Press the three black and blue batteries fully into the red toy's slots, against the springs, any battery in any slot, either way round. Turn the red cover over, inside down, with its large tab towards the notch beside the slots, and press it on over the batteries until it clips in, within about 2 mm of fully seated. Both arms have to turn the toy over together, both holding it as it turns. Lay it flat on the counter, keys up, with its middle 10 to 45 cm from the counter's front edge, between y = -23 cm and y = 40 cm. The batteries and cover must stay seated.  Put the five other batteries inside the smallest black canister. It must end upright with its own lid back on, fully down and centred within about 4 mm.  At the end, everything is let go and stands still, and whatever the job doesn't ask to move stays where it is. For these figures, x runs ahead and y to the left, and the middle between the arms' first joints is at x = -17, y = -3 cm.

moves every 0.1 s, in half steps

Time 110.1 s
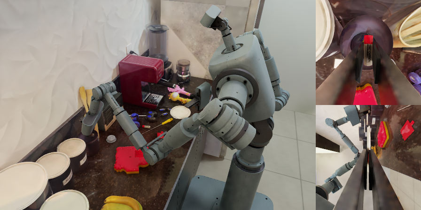C534 R541697532426507433505600505002e669692532 L413709489470593523524484596013e496687430

L489526500
L490526502
L491526504
L493522505e484500472
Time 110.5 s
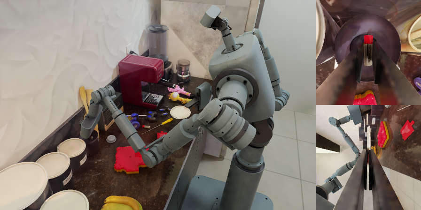C534 R541697532426507433505600505002e669692532 L411715490470593523524484596013e495687427

L493522505e483500468
L492524501
L493526503
L492526506
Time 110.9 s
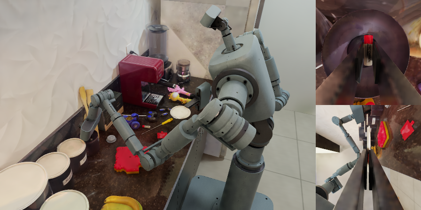C534 R541697532426507433505600505002e669692532 L409720491470593523524484596013e493688424

L492526506
L493526505e491500482
L493526505e490500480
L492522501
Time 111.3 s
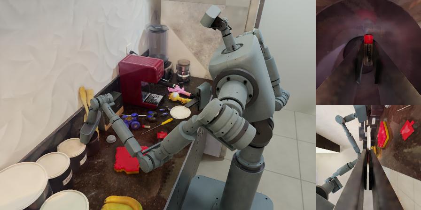C534 R541697532426507433505600505002e669692532 L408725492470593523524485596013e492688422

L498510501500500500514
L500502500500500500510
hold
hold
